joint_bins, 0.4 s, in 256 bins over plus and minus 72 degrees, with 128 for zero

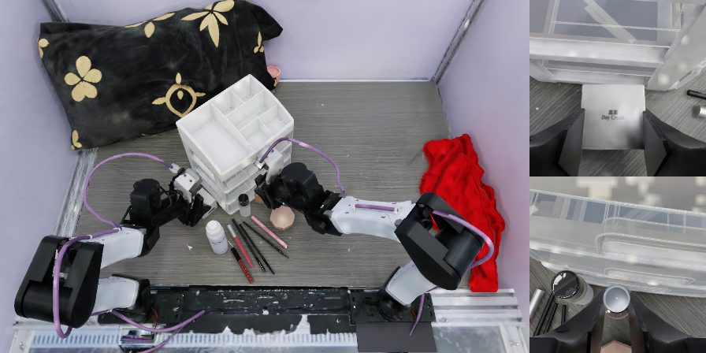R joints 48 88 40 23 1 0, 285 11 105, 61 67 -43, 74 -67 0, 21. L joints -11 74 13 30 29 17, 276 174 48, 64 -63 -44, -70 -71 0, 49. Camera -174 -10 966, 49 1 -87, -1 -100 -1

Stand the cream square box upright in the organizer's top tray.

129 110 145 85 138 133 0 128 128 128 128 128 128 19
